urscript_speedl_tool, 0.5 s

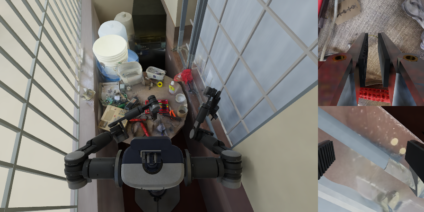R 391 1253 615, 3 100 2, -74 1 67, 74. L -58 1323 631, 0 100 0, 52 0 -85, 11. Camera 1369, -1 87 50, 100 1 0

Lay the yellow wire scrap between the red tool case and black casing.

speedl(in_tool([0.000, 0.000, 0.000, 0.00, 0.00, 0.00]), a=5) # right
rq_move(2) # right
speedl(in_tool([0.002, -0.051, 0.000, -0.01, -0.01, 0.26]), a=5) # left
rq_move(225) # left
